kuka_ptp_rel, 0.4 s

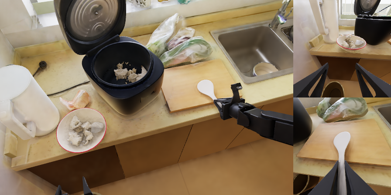R joints -37 59 74 -89 -86 -18 -3, 487 -337 45, 83 20 -53, 12 -98 -18, 14. L joints -28 1 10 119 4 -5 -15, 307 253 89, 97 7 -24, 7 -100 0, 70. Camera 113 71 773, 54 -15 -83, -27 -96 0

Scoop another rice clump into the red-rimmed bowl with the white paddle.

R: PTP_REL {A1 0.80, A2 -1.03, A3 0.08, A4 1.87, A5 0.33, A6 0.98, A7 -1.57}
R: GRIP(0.0)
L: GRIP(70.4)
